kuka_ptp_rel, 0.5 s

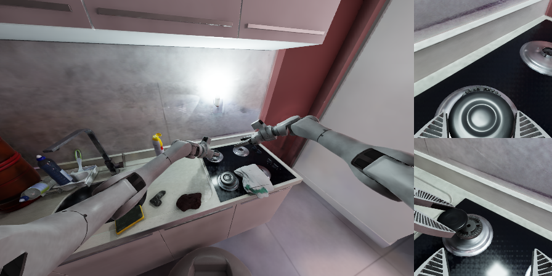R joints 6 -52 -54 -70 39 -30 50, 725 -206 190, 47 61 -64, 79 -61 -1, 95. L joints 9 19 46 -76 -51 43 11, 745 -26 79, 66 -40 -63, -47 -88 7, 75. Base. Camera 54 26 660, 84 -1 -54, 0 -100 0

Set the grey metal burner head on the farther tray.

R: GRIP(97.4)
L: PTP_REL {A1 -4.63, A2 -5.25, A3 2.38, A4 11.68, A5 2.50, A6 -4.04, A7 -3.92}
L: GRIP(63.5)
